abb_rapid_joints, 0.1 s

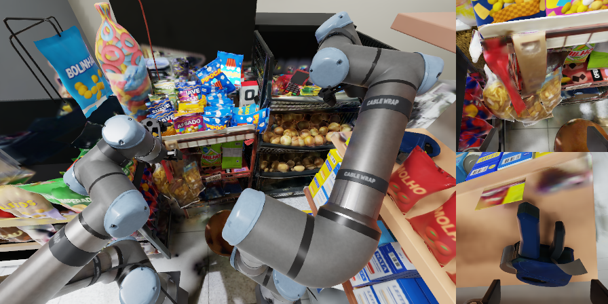R joints 58 -95 65 -68 -133 -108, 334 -521 1068, -27 -64 -72, 94 -33 -6, 88. L joints 42 -126 109 -93 -69 -45, 372 178 878, 48 0 -88, 0 -100 0, 88. Camera -93 -39 1404, 68 -4 -73, -6 -100 -1
T_ROB_R: MoveAbsJ [57.7,-95.5,64.7,-68.4,-133.2,-108.1], vmax, fine, tool0;
T_ROB_R: g_MoveTo 87.6;
T_ROB_L: MoveAbsJ [41.7,-126.2,109.3,-92.6,-69.0,-44.9], vmax, fine, tool0;
T_ROB_L: g_MoveTo 87.6;

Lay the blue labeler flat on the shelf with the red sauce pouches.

Stop;
